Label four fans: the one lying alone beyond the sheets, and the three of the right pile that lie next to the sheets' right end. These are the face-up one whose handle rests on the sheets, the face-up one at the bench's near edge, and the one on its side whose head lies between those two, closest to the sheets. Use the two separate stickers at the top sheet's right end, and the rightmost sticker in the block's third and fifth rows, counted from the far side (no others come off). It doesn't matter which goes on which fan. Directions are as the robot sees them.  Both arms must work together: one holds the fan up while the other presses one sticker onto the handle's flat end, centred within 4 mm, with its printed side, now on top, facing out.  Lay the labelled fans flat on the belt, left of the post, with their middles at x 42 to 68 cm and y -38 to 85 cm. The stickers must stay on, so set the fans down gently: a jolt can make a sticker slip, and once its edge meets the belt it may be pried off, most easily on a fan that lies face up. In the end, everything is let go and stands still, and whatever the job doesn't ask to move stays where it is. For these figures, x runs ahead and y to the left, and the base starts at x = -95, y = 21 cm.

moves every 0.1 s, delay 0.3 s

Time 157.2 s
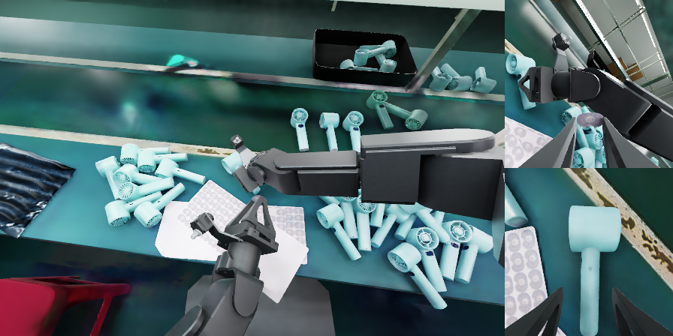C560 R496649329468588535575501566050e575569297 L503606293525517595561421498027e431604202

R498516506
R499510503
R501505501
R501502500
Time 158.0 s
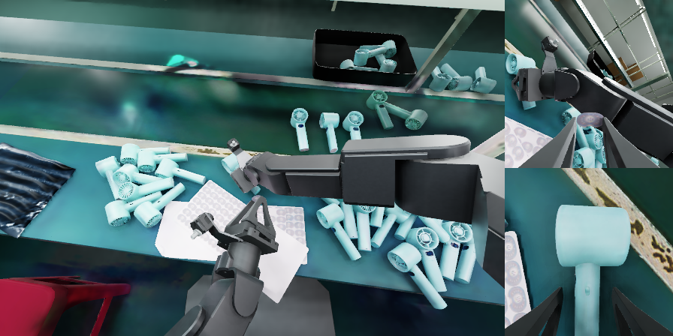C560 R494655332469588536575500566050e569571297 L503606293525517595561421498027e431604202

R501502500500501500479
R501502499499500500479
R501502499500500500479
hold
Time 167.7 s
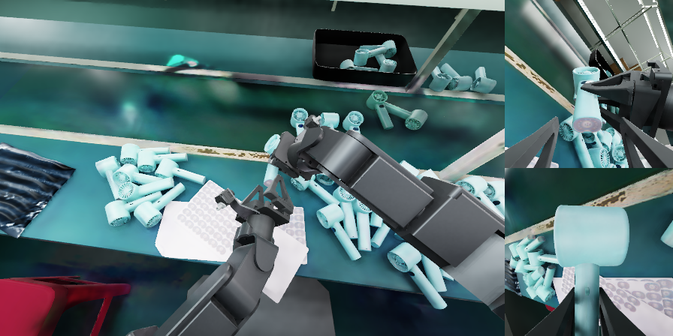C560 R513621322455583533579554470022e593589268 L511615307524517596562421499064e439608214

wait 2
L498500492
L497499485
R502506513502497495490 L494498473
R505510528504494490490 L492494466
R511511534505495489490 L492495470
R516512537505497489490 L492494469
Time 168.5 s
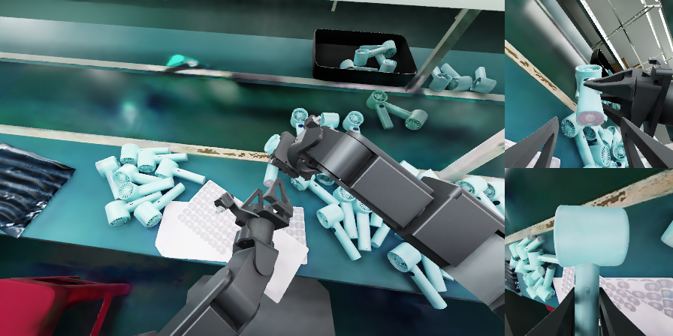C560 R513621322455583533579554470022e593589268 L510616306523519595561421501065e439608213

R517516534504496487490 L491491467
R518517534503497487490 L491493463
R518514539505496487490 L494497477e491492478
R516515541505495486490 L497496492e497497490
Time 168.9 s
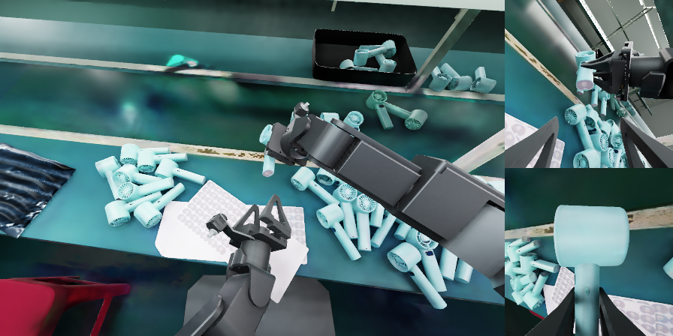C560 R512623332460585534587547484022e592582279 L507614293522518596561421501065e435605203

R513514534503497488490 L498497499
R512512535504497488490 L497498500
R513514538505495487490 L498498499
R514512535504496488490e485490514 L498498499
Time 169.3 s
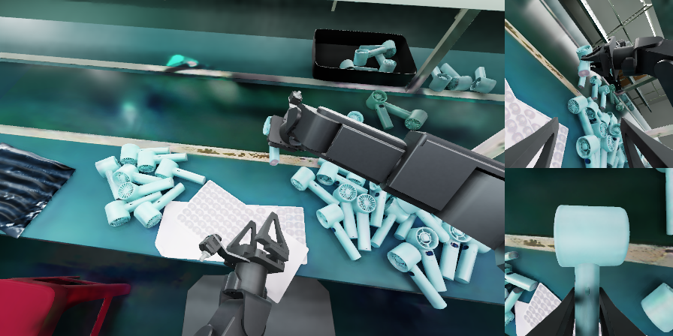C560 R516628344471589536594533495022e590574288 L506613285524519595562421501065e432603196

R516511537505497488490e484491513 L498499499
R515514537504496488490
R516510536504497488490
R516511537504499490490
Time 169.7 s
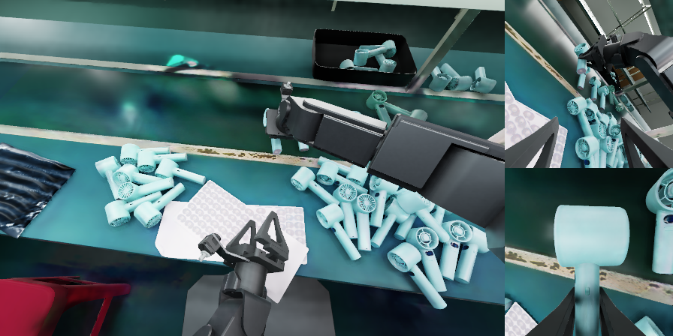C560 R517632355480590538598519506022e584568295 L506612286524519595562421500065e432603196

R517517536504498490490
R517517530503500491490
R517516524502502494490
R516517520502502496490
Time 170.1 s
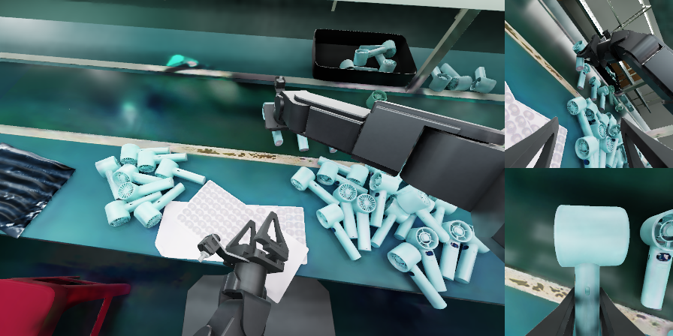C560 R518637367486590542598508516022e576565299 L506612285523519595561421500065e432603195

R516518517501503496490
R514516514500503497490
R513509510500503497490
R513508507500503498490
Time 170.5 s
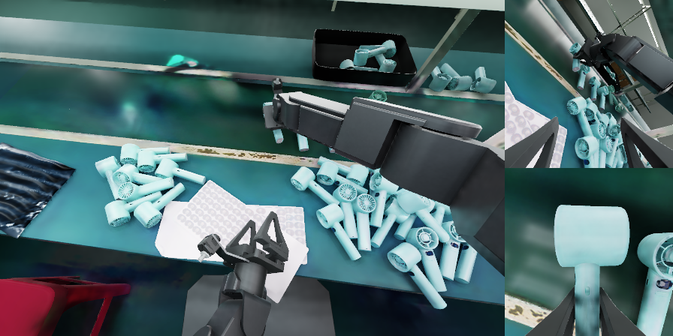C560 R520644373490590543598503518022e568564301 L506612285524519595561421500065e432603195

R511508506
R510509505
R508510504
R508511503
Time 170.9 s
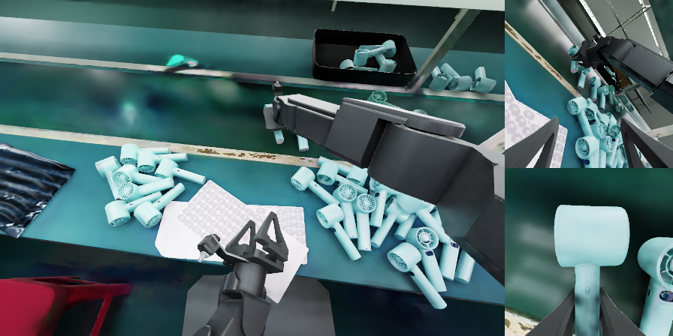C560 R521647376491590543598501517022e563565302 L506612285524519595561421500065e432602195

R509511502
R510510502
R510508501
R509507500
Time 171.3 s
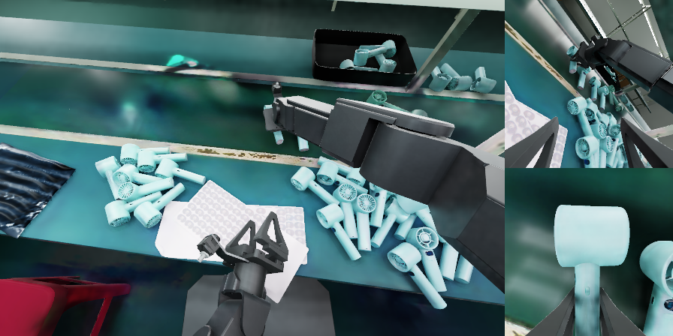C560 R521649377491589544598501518022e560565302 L506612285524519595562421500065e432602195

R508505500
R507505500
R507505500
R507505500
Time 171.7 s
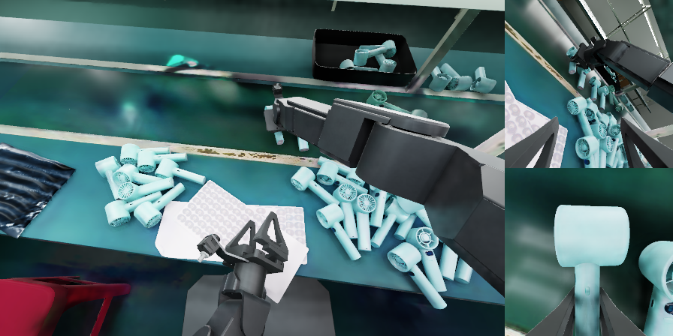C560 R522651377492589544599501517022e559565302 L506612285524519595562421500065e432602195

R506504500
R503503500
R502501500
hold
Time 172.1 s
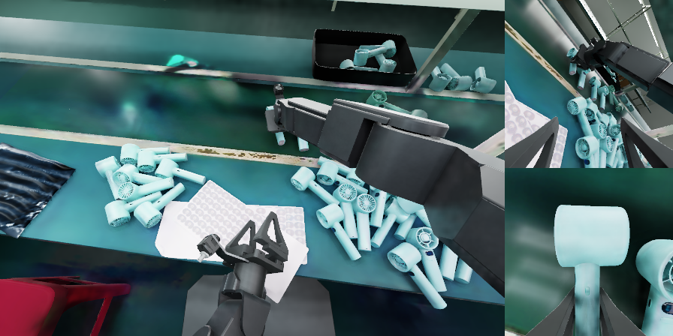C560 R523651377493590544599500516022e558565302 L506612285524519595562421500065e432602195

hold
hold
hold
hold
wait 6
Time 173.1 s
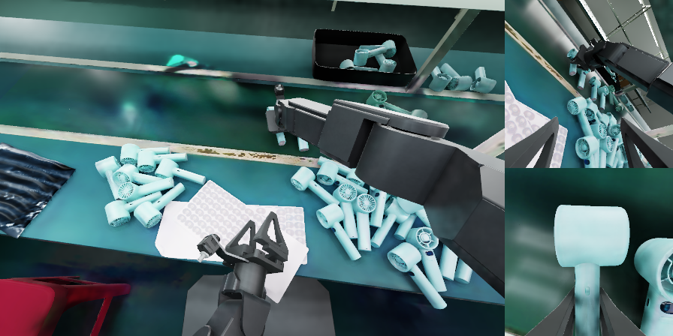C560 R523652377493590544599500516022e558565302 L506612285524519595562421500065e432602195

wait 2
R501505498
R502509496
R502510496
R503509497
R503506501
R504506501
